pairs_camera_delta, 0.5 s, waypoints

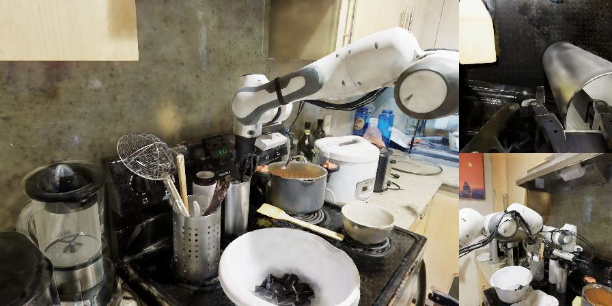R 44 102 988, -3 95 30, -58 22 -78, 32. Camera 558, 3 -95 -31

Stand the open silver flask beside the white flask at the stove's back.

position x=+3 y=-22 z=-7 rotation rx=-0.6 ry=+0.1 rz=-0.6 grip=+40
